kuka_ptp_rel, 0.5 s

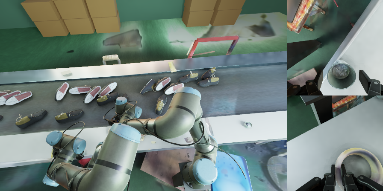R joints -31 -121 -100 -50 117 268, 324 207 26, -41 24 -88, 50 87 0, 14. L joints -19 -63 -153 -56 89 -55, 200 472 40, 0 0 -100, 81 58 0, 76. Camera -69 3 978, 63 -2 -78, -8 -100 -3

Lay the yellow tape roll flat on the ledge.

R: PTP_REL {A1 -0.19, A2 -0.12, A3 0.43, A4 -0.85, A5 0.48, A6 -0.76}
R: GRIP(39.9)
L: PTP_REL {A1 0.02, A2 0.31, A3 0.33, A4 -0.73, A5 -0.01, A6 0.04}
L: GRIP(20.0)
